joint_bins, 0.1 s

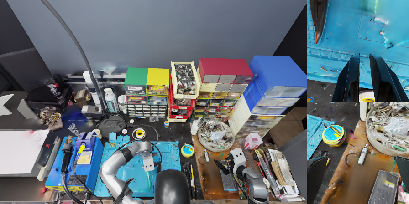R joints 12 -75 -73 -21 75 82 35, 228 -273 163, 73 35 -58, 38 -92 -7, 82. L joints -119 65 -103 -6 -8 -28 -71, 269 102 56, 9 -1 -100, -19 98 -3, 11. Camera -74 66 935, 65 0 -76, 1 -100 0

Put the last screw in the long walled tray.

128 128 128 128 128 128 128 255 127 142 128 116 134 106 128 36
